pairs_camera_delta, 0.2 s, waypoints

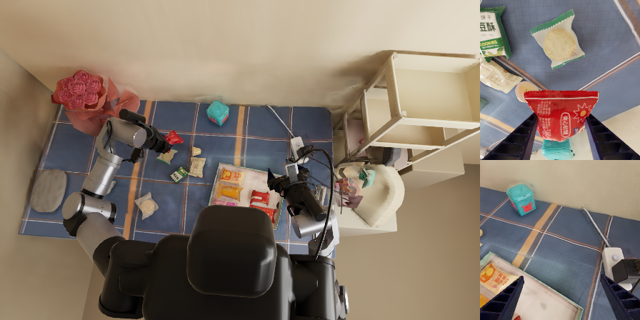R 152 24 1072, -27 -60 75, 95 -30 10, 87. L -300 -75 1184, 21 8 97, -68 -71 20, 54. Camera 1234, 1 -29 -96

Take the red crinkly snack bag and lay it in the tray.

R: position x=-46 y=+3 z=+7 rotation rx=+0.0 ry=-1.9 rz=-6.8 grip=-6 | L: position x=+36 y=+15 z=-10 rotation rx=-0.7 ry=+5.7 rz=+20.2 grip=-3
